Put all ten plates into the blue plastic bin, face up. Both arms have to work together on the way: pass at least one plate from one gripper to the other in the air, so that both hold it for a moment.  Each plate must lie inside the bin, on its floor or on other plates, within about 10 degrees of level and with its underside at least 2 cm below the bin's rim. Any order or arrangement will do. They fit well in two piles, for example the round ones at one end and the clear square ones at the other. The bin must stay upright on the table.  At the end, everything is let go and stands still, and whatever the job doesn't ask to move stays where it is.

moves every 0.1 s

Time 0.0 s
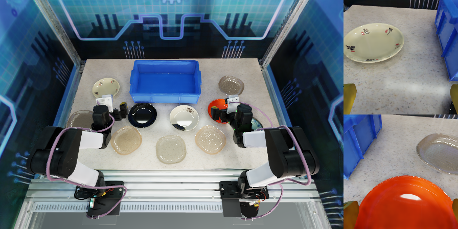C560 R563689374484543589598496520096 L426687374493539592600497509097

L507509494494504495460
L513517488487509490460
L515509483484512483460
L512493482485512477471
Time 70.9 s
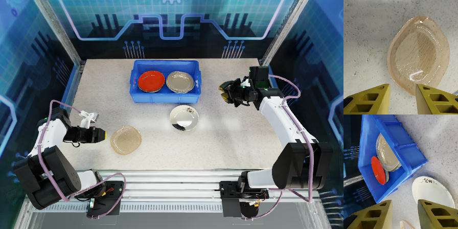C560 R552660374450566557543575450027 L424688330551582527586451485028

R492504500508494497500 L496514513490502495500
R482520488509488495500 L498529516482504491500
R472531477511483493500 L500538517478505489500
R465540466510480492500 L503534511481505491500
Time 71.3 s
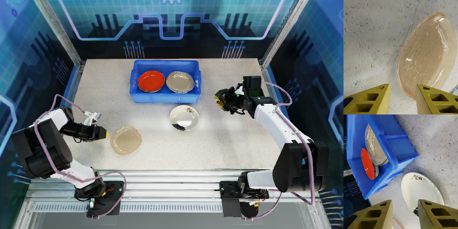C560 R547672367447567552551574456027 L424697333561579509579440495028

R464541464509479492500 L504526507487505494500
R470534470509482494500 L502512505495503498500
R476528476508485495500 L500505506498502499500
R484516485508489496500 L500503505
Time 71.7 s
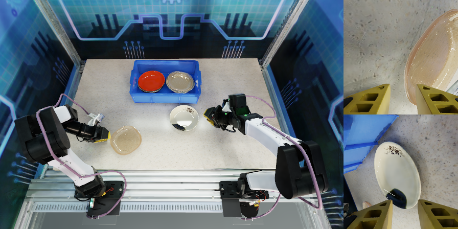C560 R538687354442570542561571466027 L424701333564577502577436498028

R488507492507491497500 L500503505
R493498499507494498500 L500503504
R496496501506496499500 L500503504
R497496501504497499500 L505505502498504500500
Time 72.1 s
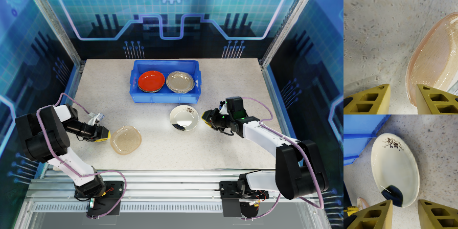C560 R536689353441569542564571471027 L424702334564577501577436498028

R498497500503498499500 L511505500498506499500
R498496500503498499500 L514505499498508499500
R498496500503498499500 L514504499499507500500
R498497500502498499500 L510502500499505500472
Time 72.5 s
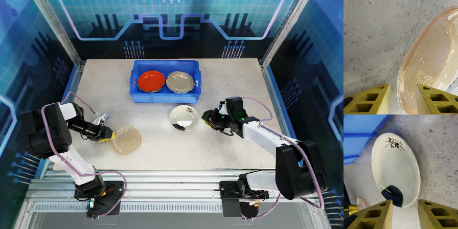C560 R536689353441569542564571472027 L429703334565576495576435493019

R499497500 L506501500500503500472
R499498500 L503499497498501500489
L503498494497500499500
L505486492496499497500
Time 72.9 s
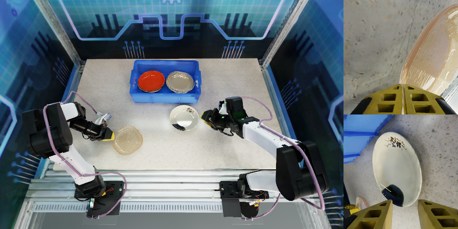C560 R535688353441569543565571474027 L430703333565576493576435492003

L506474490495498496500
L507453500497494496498
L508435512501490497498
L516427530503485498498
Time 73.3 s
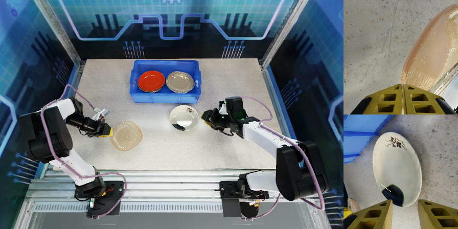C560 R535688353441569543565571474027 L430695335566575495575434493003

L527430539502483498498
L540449546495481497498
L546466552491480496498
L547473558492478497498
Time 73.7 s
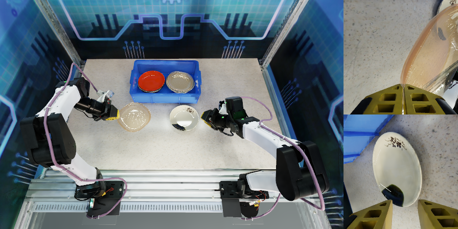C560 R535688353441569543565571474027 L443676351565576504576435501003

L546476567496477498498
L546478573499476499498
L547479577502476500498
L546486579502475502498
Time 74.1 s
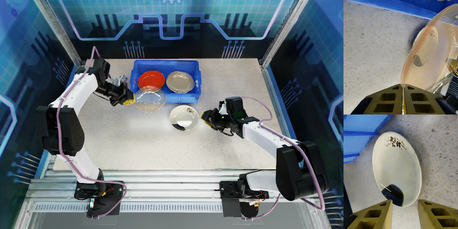C560 R535688353441569542565571474027 L460670369565576510574435515003

L545493580502475503498
L544499579503476503498
L544502579504477503498
L540503575505479502498
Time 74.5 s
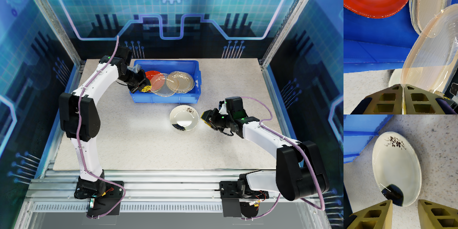C560 R535688353441569542565571474027 L476672388560578517573438528003

L538503571506481502498
L531500562507483501498
L526498555507486501498
L517496543507488500498
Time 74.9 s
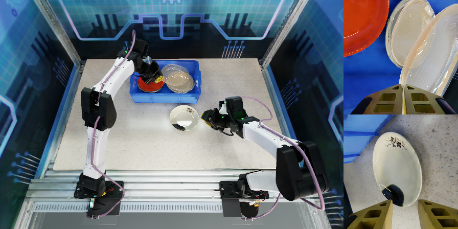C560 R535688353441569542565571474027 L487674402557578524571438533003

L510495533506490500498
L502497521504492501498
L499497517504493501498
L498497514504494501498
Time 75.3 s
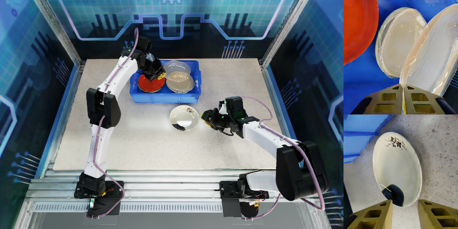C560 R535688353441569542565571474027 L490673408556578528570437535003

L498498513504495501498
L499497513504495501498
L499497513505495501498
L499497512505496501498
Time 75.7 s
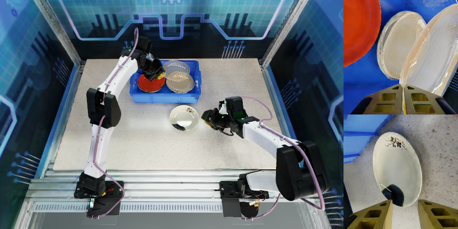C560 R535688353441569542565571474027 L490673408554579530570438537003

L500497510504498500498
L502497508504499499498
L502497507503500499498
L502497505
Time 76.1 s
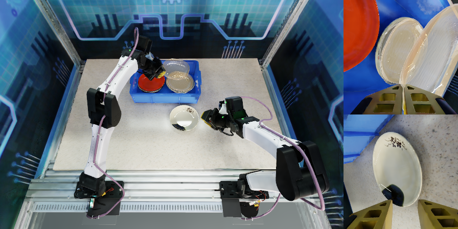C560 R535688353441569542565571474027 L490673410554578532569437536003

L501499502
hold
hold
hold
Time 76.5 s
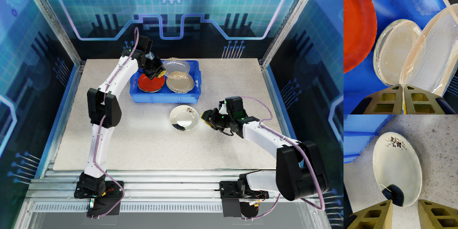C560 R535688353441569542565571474027 L490673411554577534569437535003

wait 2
R498508501497499500500 L503506499
R496516502494499499500 L505512499498501500498
R492530504490497498500 L511525499496502501498
R490542504485496497500 L516540498494503502498
R491538503487497497500 L516544498493503502498
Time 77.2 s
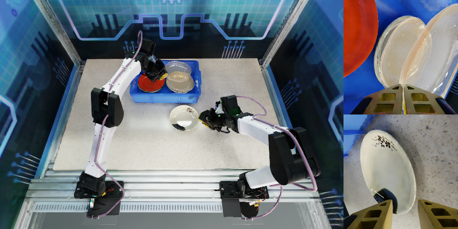C560 R533696355442574534567567468027 L493680411553579530570439536003

R493528502491498498500 L514539499494503502498
R496515499495498499500 L509522501497502501498
R498510499497499500500 L505510503
R500508498 L501502501
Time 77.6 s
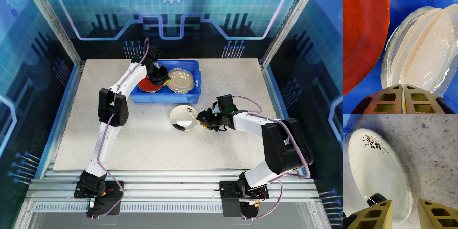C560 R532699356443576530568565467027 L496690411553581525572442538003

R500509497
R500509497
R500509497
R495509499498498500500
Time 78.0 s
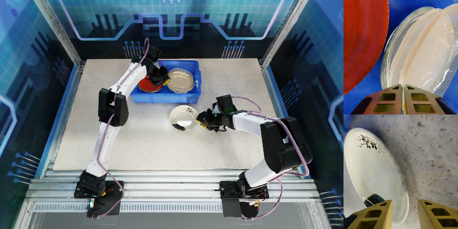C560 R532701355443577529569564465027 L496689411553581525572441538003

R490507502498497500500
R486504505499496500500
R484500508501496501500 L500501499
R489499506501497501473 L500491499501501499514
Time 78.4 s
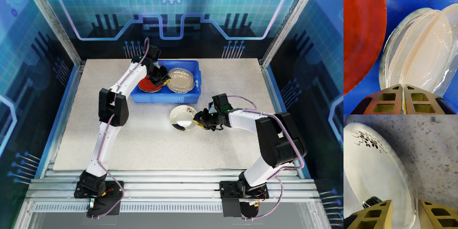C560 R528702356442578526570563467019 L496689411553581526572441537004

R493500503500498500473 L501480499503501498512
R496502500499499500489 L500466499506502496509
R499505495497500499500 L499454499508502493500
R502498487495500499500 L492434499512501488500
